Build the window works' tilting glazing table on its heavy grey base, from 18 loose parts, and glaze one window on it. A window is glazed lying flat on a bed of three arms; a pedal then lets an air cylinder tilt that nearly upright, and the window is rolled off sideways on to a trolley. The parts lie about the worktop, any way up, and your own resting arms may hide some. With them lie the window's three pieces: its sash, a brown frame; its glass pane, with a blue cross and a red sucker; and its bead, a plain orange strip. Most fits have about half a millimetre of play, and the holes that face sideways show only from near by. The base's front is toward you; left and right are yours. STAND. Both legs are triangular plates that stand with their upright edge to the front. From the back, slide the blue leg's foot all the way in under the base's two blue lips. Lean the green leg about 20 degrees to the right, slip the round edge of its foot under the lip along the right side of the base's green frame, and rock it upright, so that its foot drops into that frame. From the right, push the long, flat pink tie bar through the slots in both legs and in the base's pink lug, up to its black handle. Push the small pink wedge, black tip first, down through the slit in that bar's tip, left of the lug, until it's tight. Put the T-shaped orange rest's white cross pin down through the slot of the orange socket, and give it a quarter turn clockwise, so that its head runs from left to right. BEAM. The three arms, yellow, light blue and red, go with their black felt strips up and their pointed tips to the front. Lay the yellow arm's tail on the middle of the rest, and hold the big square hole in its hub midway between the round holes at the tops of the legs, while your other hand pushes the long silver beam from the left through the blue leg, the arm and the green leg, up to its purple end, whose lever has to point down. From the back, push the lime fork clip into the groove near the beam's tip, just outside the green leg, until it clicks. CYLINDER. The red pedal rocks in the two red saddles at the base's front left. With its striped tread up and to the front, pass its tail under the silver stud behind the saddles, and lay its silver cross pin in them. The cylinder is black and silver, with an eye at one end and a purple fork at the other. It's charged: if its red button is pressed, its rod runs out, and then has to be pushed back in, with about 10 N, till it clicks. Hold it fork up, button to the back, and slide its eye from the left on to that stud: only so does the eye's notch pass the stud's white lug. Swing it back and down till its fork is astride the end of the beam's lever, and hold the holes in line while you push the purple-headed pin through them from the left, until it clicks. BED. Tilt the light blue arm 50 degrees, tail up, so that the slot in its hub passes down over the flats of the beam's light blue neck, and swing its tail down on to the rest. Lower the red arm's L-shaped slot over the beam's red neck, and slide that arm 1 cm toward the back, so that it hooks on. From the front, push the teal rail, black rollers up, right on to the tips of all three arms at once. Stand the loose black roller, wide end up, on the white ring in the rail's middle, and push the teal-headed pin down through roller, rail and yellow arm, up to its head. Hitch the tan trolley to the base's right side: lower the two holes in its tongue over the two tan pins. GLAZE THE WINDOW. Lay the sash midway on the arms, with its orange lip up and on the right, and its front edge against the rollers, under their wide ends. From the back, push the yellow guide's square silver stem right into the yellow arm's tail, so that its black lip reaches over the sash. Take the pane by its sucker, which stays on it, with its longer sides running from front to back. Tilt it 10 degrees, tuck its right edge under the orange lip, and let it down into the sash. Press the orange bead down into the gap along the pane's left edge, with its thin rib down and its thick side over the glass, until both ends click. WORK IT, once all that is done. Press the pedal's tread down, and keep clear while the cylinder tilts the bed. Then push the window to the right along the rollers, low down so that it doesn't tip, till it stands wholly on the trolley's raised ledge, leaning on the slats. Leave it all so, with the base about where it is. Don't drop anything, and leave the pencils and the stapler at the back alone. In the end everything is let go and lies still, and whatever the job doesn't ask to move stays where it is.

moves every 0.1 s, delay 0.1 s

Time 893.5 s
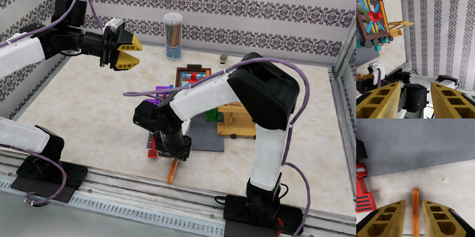C543 R490681401506596527597501476021 L468606427596526498526404488039

R502515501
R501512500
R500509500
R500509500
